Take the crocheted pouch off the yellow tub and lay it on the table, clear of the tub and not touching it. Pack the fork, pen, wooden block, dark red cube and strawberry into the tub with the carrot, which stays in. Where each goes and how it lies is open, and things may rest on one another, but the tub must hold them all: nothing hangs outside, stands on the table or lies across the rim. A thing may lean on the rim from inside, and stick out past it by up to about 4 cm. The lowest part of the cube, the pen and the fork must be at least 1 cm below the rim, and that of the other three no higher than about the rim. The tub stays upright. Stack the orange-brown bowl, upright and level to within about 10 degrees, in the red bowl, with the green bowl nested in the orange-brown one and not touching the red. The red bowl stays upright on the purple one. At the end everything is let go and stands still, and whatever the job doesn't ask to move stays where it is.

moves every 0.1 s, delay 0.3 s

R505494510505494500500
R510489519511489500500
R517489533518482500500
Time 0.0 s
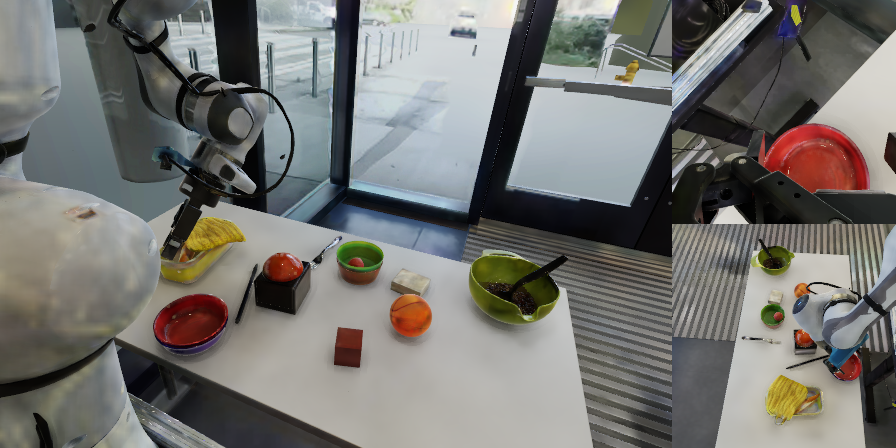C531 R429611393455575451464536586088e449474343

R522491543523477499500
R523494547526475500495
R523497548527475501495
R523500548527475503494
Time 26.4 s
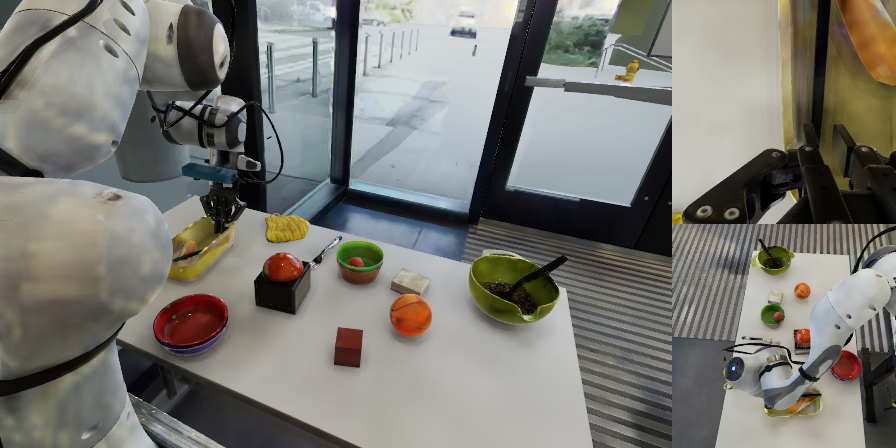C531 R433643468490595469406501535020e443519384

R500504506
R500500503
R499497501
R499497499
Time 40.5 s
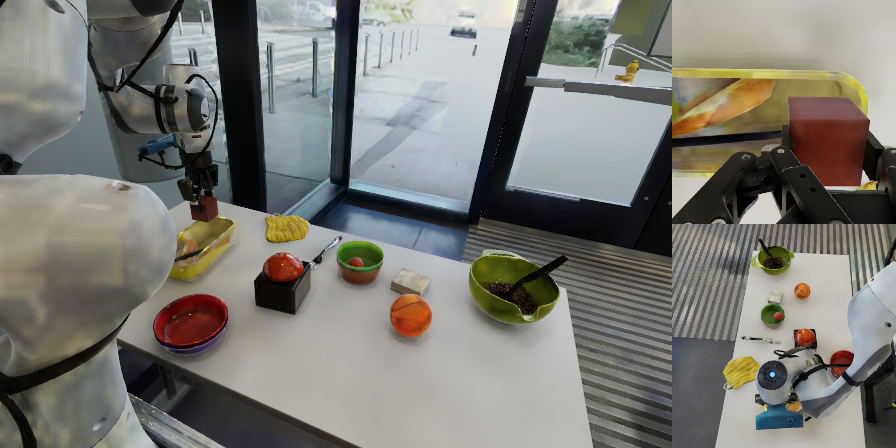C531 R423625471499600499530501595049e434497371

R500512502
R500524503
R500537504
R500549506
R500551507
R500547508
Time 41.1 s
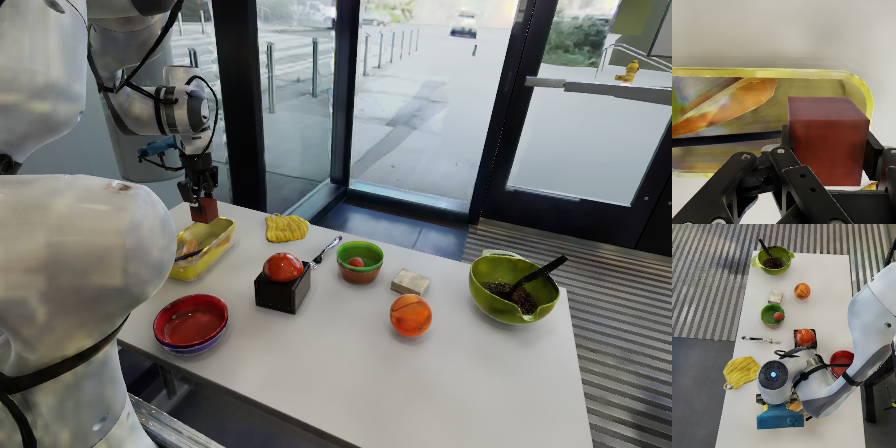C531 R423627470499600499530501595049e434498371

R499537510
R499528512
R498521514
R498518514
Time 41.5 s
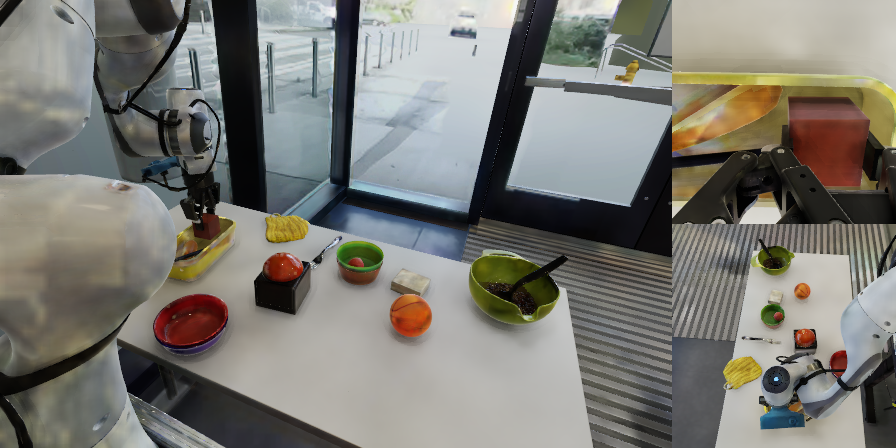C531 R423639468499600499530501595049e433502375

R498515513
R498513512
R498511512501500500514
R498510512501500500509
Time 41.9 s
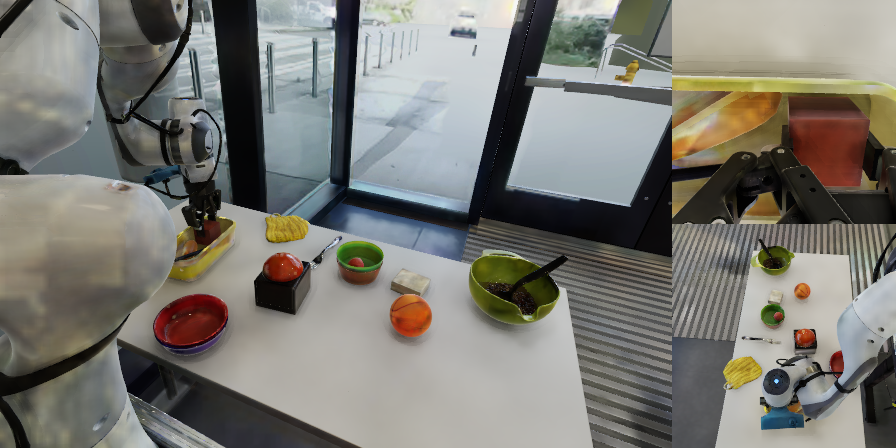C531 R423643468500600499530501595049e433505376

R498510512501500500509
R498511511
R498511510
R499508507
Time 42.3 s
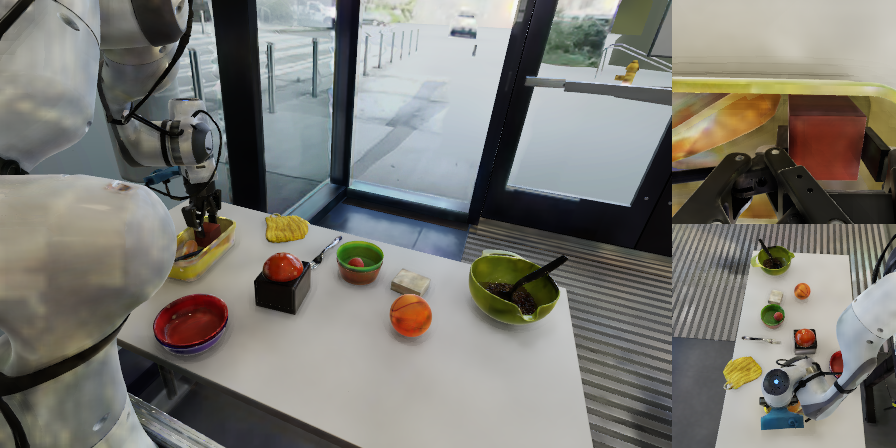C531 R423643469500600499530501595055e433506377

R499505505
R500500502
R500497500
R500496499
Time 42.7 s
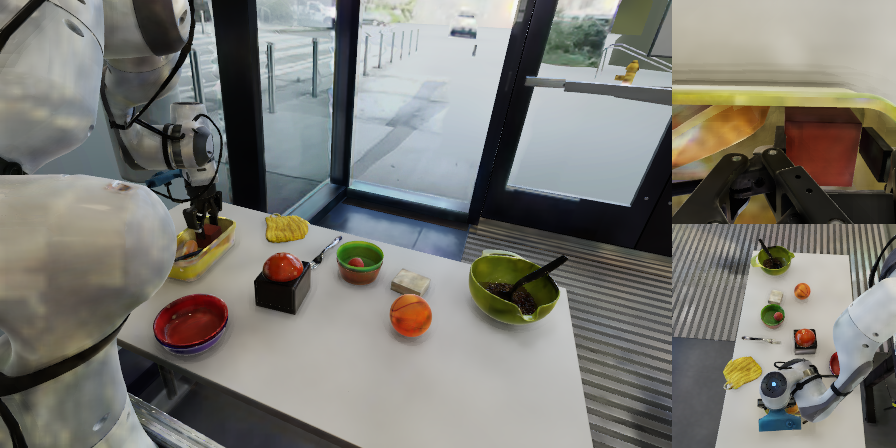C531 R423646471499600499531501595058e432509378

R500497498
R500497497
R500483497
R500468497
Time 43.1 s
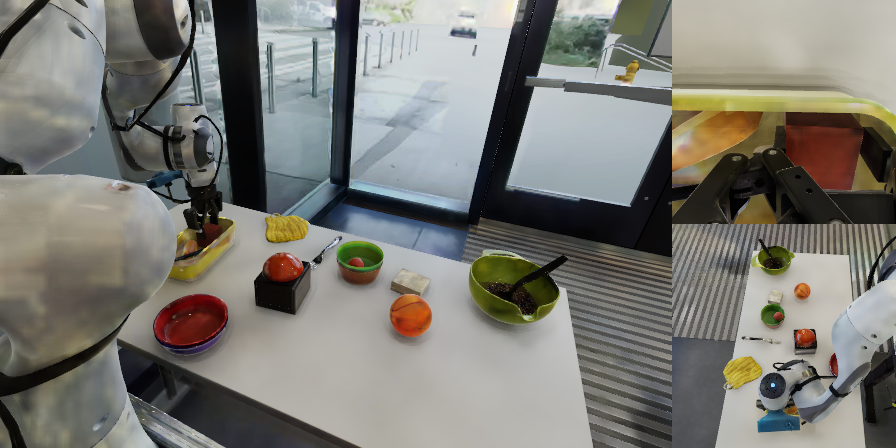C531 R423646472499600500531501595058e432510379

R509451496500496500500
R517439493499492500500
R542448488498480500496
R563462484497470500500
R580481481497464500492
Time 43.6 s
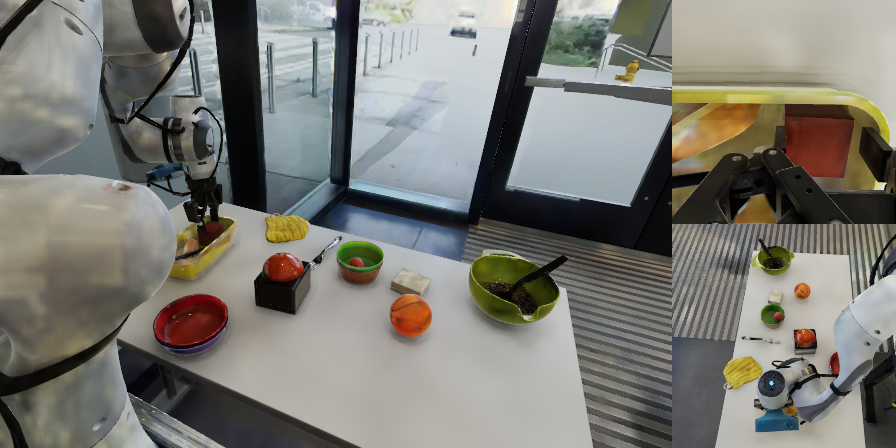C531 R423640475499600502530499596058e433507377

R586494481497461500500
R584502482497459499493
R580504484498458499500
R577506487499458498493
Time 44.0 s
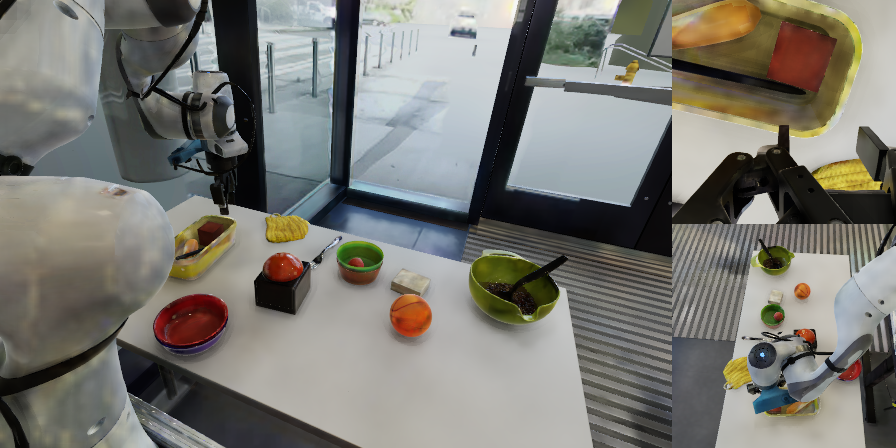C531 R441628475499600502502498600052e441500373

R575508490499457499500
R576513493499457498493
R577518496499457499500
R578523500499458499494
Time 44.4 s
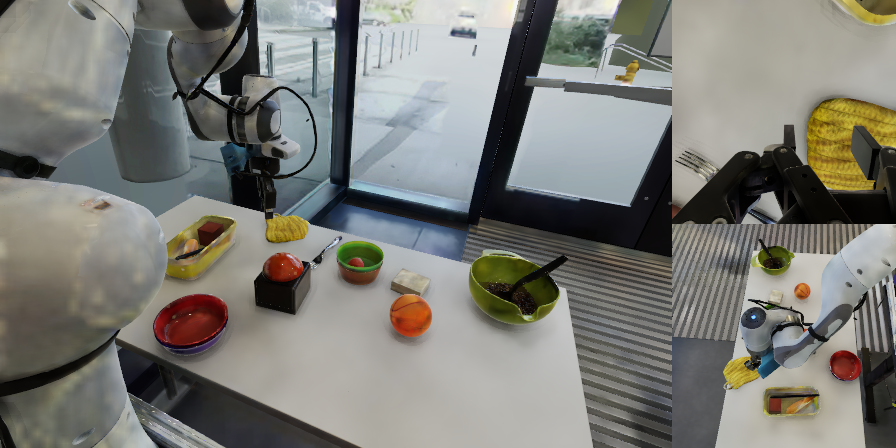C531 R468629471498600500462499593045e454500372

R577528502499459499500
R562531503499467499495
R547532504498474499500
R525523505498483499500
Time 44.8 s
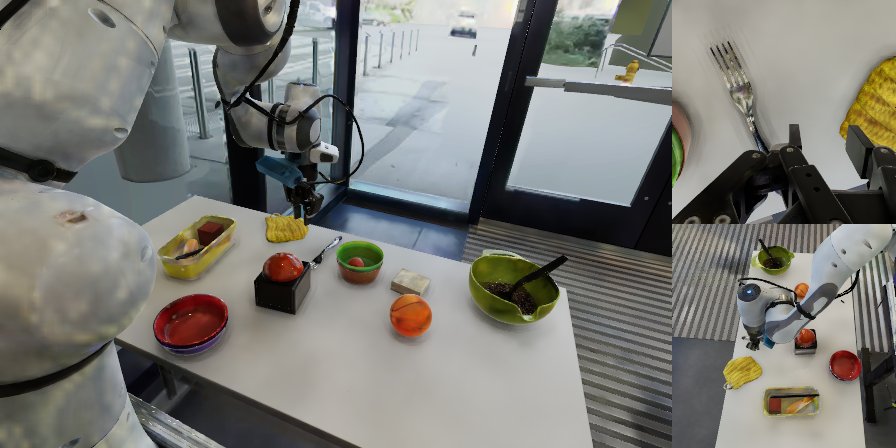C531 R492633469499600500428499569038e465504372

R509514505498490499500
R501505505498494499500
R499500503498495499500
R501498501498496499500
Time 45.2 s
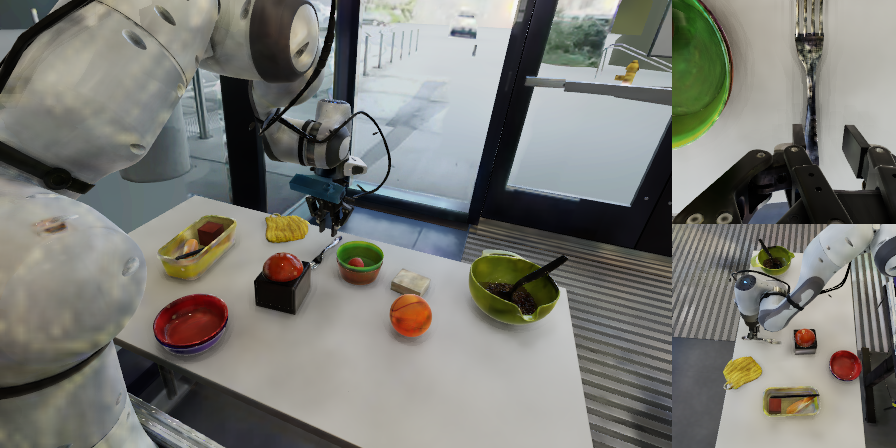C531 R506641469499600501414499551034e474512373

R502499499498496499500
R502501499498497499500
R502502499
R502502499
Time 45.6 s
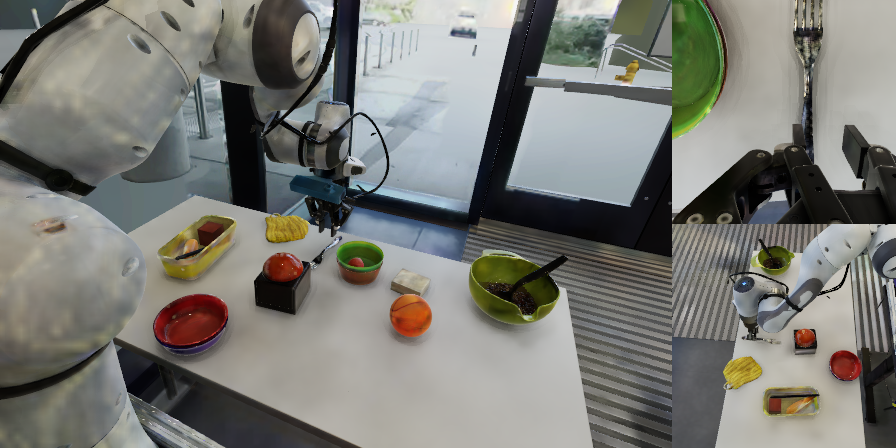C531 R506642470499600500412499548034e474513374

R501502500
hold
hold
hold
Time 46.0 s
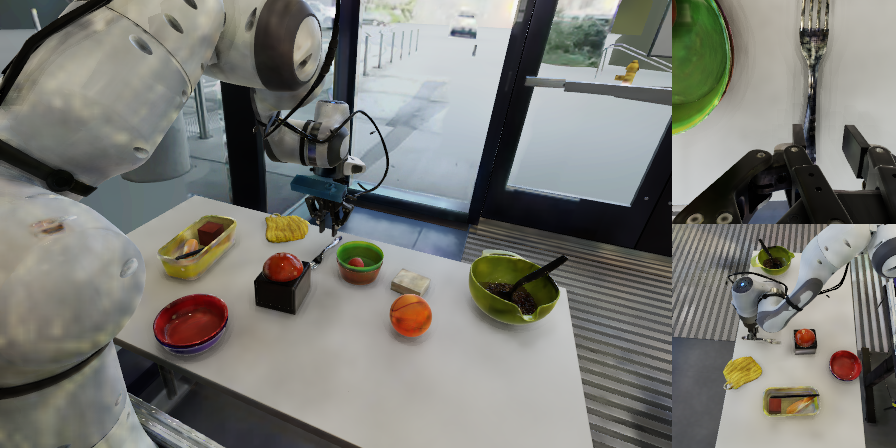C531 R506642470500600499411501546034e475514374

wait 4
R502511500
R505523500
R505528500
R505530501
R506525503
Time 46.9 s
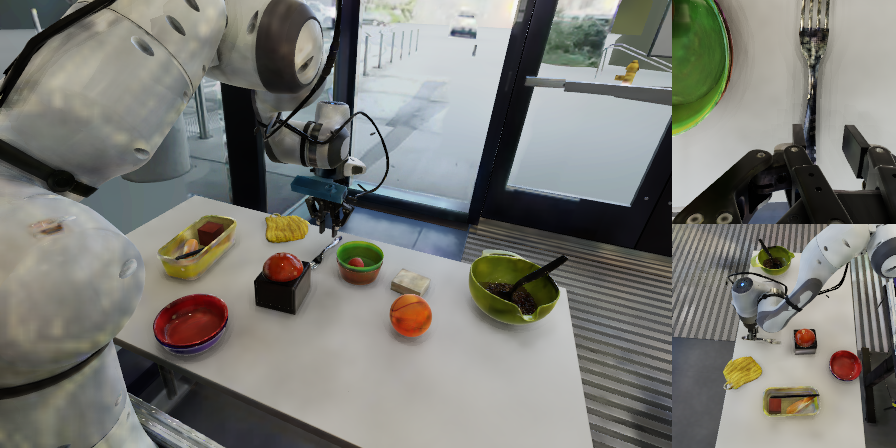C531 R506643470500600498411500546034e475515374

R506519505
R506513506503500499500
R505510505503500499500
R505506505503500499500
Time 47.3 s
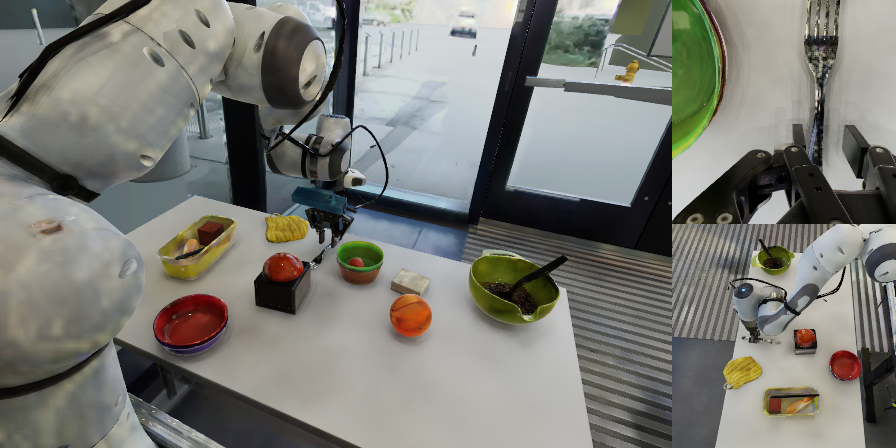C531 R506650468499600497411500546034e476520376

R504504504
R504502504
R504502504
R504502504502500499466
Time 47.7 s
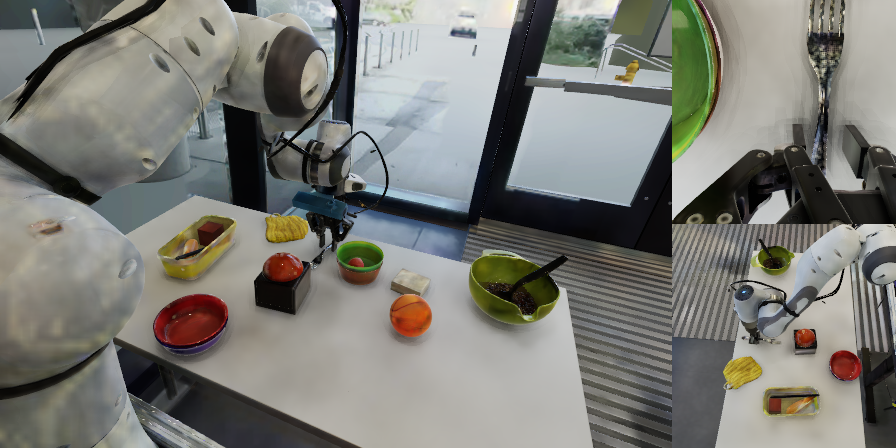C531 R507653469498600497411500546034e477522376

R504502503502500499466
R503502503502500499468
R502502502501500499485
R501502500501500499491
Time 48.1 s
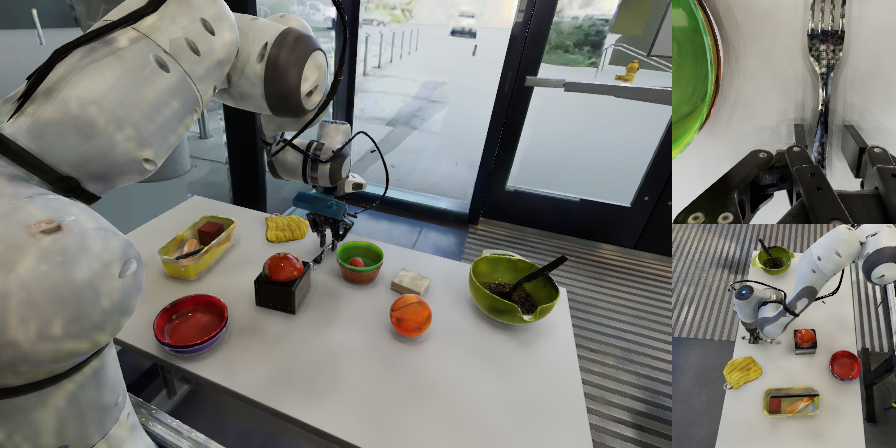C531 R507653469499600498411500546032e477522376

R500502500500500499491
R499501499500500500491
R498501499
R498501499
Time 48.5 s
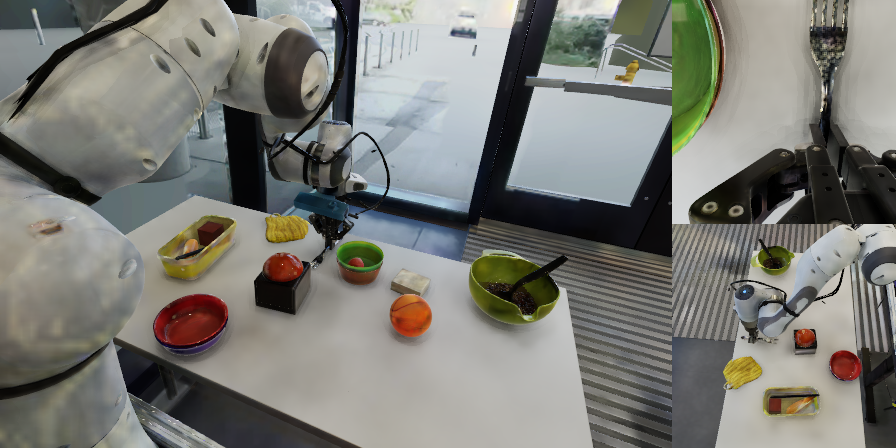C531 R508653470500600499411500546010e477522376

R498501498
R498501499
R498488498
R498474498
R488452497499500501491
R477430495498499501491
R452421488495499503491
R430421481492498504491
R412433475490499505491
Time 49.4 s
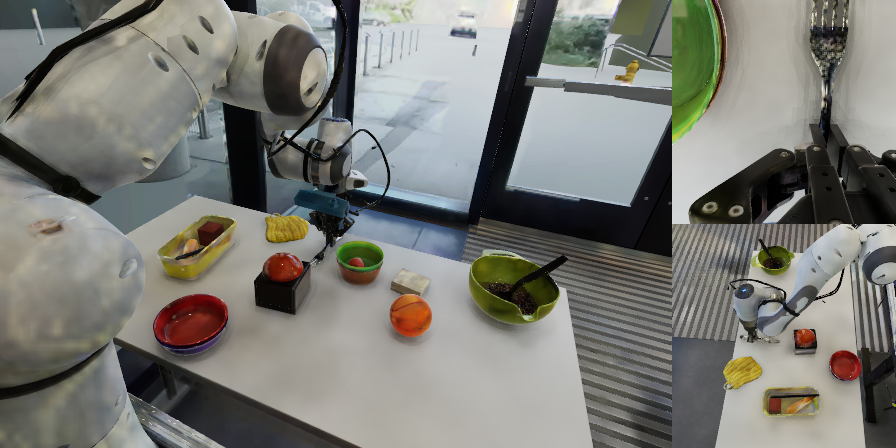C531 R508650472500600501411500546010e476520376

R403446471490499505491
R401460470490499505491
R402469469489499505491
R404476469489499505491
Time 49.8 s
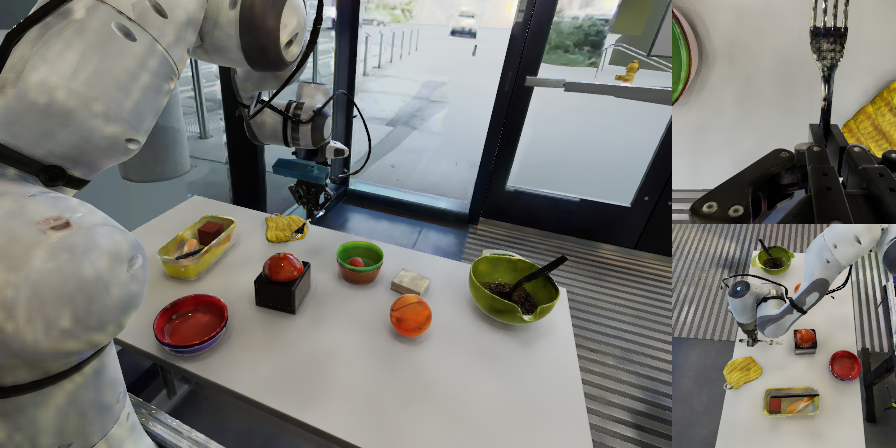C531 R491631472499600496409501541010e469507373

R405480471489499505491
R406486472490500505491
R407490473490500505491
R424498476491500504491
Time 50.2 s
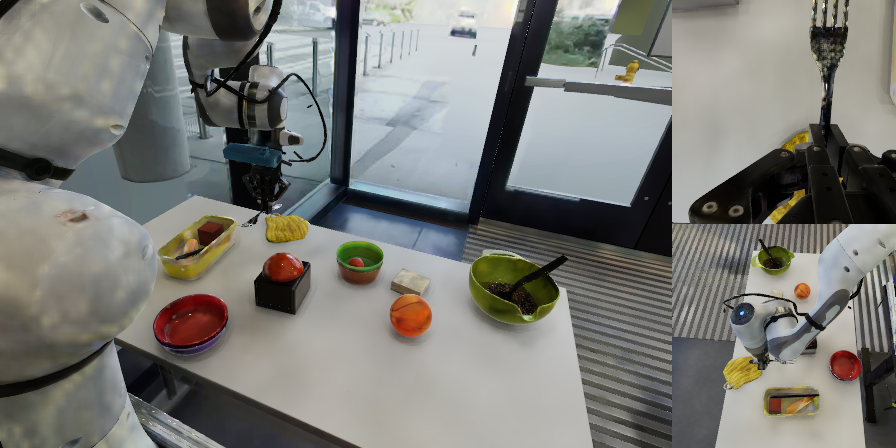C531 R461625467496599487407501537010e459500371

R441504479492501503491
R466503485494502502491
R484501489495503502491
R494497492496503502491
